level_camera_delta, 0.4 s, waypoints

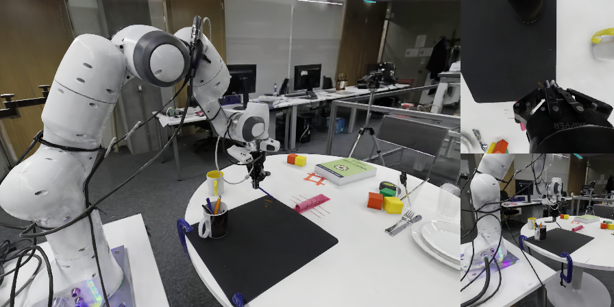R 90 477 844, -2 100 -1, -45 0 90, 7. Camera 578, -1 36 93, 100 3 0

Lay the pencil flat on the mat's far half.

R471572489500497498493
